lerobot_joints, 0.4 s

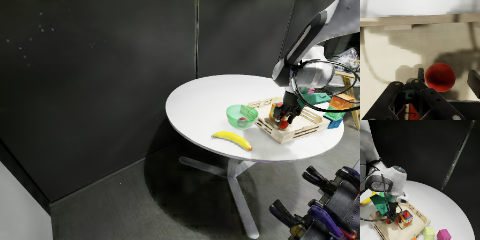R joints -4 33 -22 -125 28 152 -28, 480 -256 43, -1 2 -100, 33 94 2, 64. Camera 198 525 542, 69 -46 -56, -57 -82 -4
{"j1.pos": -4.5, "j2.pos": 33.4, "j3.pos": -21.6, "j4.pos": -124.7, "j5.pos": 28.2, "j6.pos": 151.9, "j7.pos": -27.9, "grip.pos": 73}

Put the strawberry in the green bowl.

{"j1.pos": -5.4, "j2.pos": 36.4, "j3.pos": -20.6, "j4.pos": -123.0, "j5.pos": 29.0, "j6.pos": 153.7, "j7.pos": -28.6, "grip.pos": 73}
